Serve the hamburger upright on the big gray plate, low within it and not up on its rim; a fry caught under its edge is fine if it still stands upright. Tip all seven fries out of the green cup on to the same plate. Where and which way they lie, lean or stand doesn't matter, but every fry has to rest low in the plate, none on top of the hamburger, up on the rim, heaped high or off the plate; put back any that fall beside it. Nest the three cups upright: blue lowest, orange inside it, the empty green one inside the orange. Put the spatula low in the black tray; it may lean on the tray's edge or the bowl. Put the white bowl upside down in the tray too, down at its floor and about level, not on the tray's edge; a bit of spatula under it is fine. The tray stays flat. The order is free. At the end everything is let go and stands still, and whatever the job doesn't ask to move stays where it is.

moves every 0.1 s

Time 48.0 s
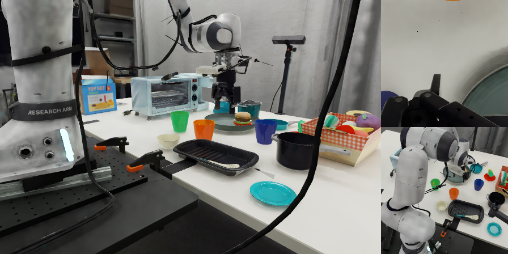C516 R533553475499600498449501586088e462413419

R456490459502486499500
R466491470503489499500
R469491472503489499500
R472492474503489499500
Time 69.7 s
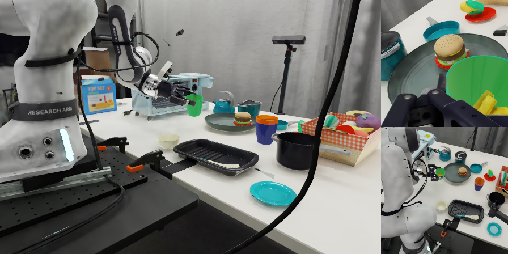C516 R511543501595531493484527405078e433421445

R540504528522503501490
R541507530522503501490
R542508531522503501490
R543508531522503501490
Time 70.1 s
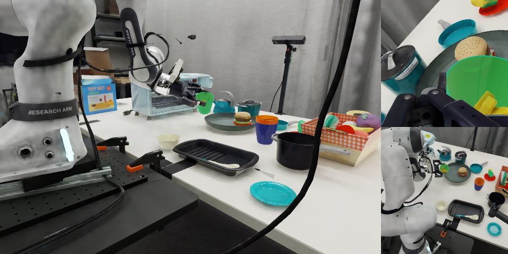C516 R523544508595532497481547414078e438424446

R543508532521503501490
R543507532521503501490
R543507533522503501490
R543507533523503501490
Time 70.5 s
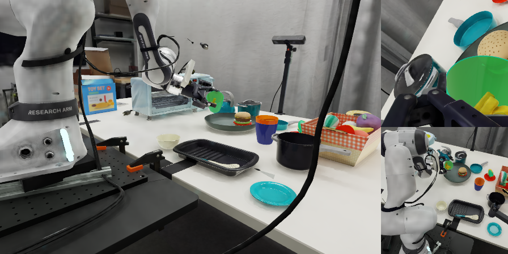C516 R535545515594533500477564427078e444429449

R541508532525504502490
R539508530526505502490
R533508525527505502490
R527508521528506501490
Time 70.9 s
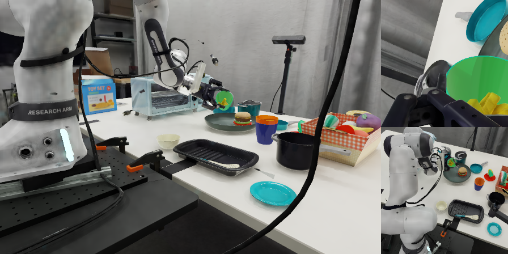C516 R546546521594534502472580447078e449435450

R519509515528506501490
R513509511528507501490
R507509507527507502490
R504508504527507502490
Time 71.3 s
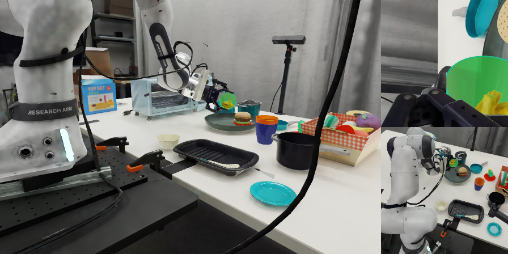C516 R549549522594534503468591473078e451438451

R502507502527508502490
R501507501528508502490
R501507501525507502490
R500506501522506502490
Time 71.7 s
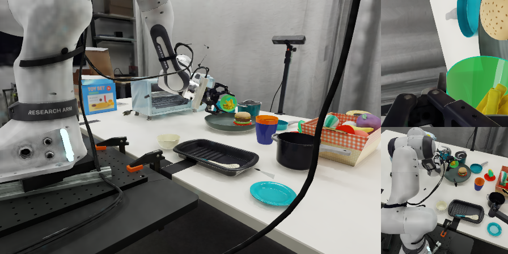C516 R550551521594534504466594501078e452439452

R500505500519505502490
R499504500518505502490
R498504500517505502490
R497504500517505502490
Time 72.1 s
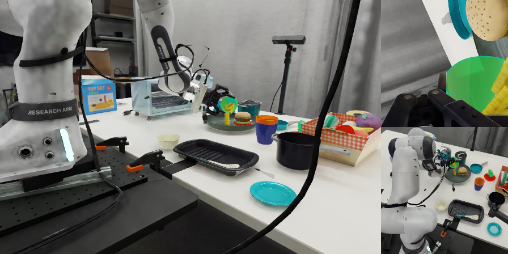C516 R550553520594534504466592521078e452440452

R497504500517505502490
R497503499517505501490
R497502499517505501490
R497501499516505501490
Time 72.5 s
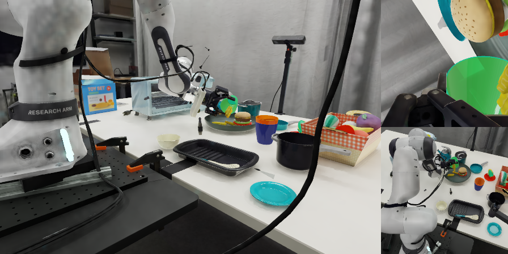C516 R550554520594534504467586538078e453440452

R497501498516505501490
R497500498516505501490
R496500498516505501490
R496499498516505501490
